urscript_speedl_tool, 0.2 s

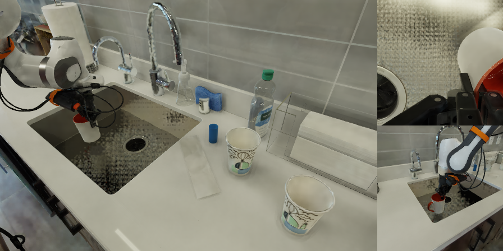R -421 543 726, -5 100 2, -88 -5 48, 6. Camera 498, -3 62 79, 100 5 0

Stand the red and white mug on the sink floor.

speedl(in_tool([0.000, 0.003, -0.004, 0.00, 0.00, 0.00]), a=5)
rq_move(255)
